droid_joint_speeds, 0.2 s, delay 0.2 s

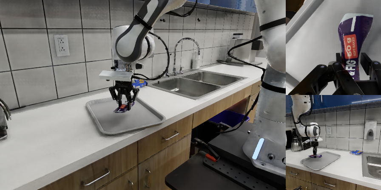R joints 10 22 8 -124 -4 145 79, 529 181 66, -2 1 -100, 87 50 -2, 39. Camera -122 649 397, 71 -63 -32, -67 -75 0

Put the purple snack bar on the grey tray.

[0.01, 0.10, -0.01, 0.01, -0.03, 0.09, 0.03, 1.00]
